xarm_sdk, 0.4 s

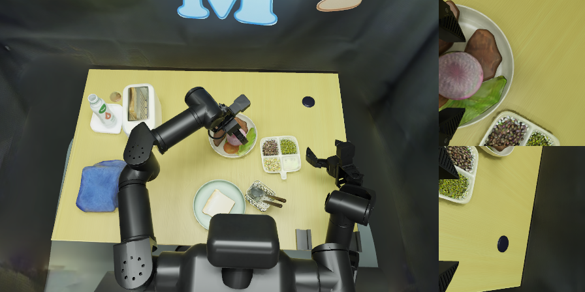R 481 -329 132, 78 24 -58, 29 -96 1, 108. L 552 -11 68, 19 -25 -95, -79 -61 0, 91. Camera 14 31 1256, 37 2 -93, 3 -100 -1
right.set_servo_cartesian([481.1, -328.5, 132.3, 179.5, -54.8, 17.6])
right.set_gripper_position(850)
left.set_servo_cartesian([552.2, -11.2, 68.4, 180.0, -18.6, -52.5])
left.set_gripper_position(721)

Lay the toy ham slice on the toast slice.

left.set_servo_cartesian([550.9, -11.2, 29.2, 179.8, -17.9, -52.5])
left.set_gripper_position(789)
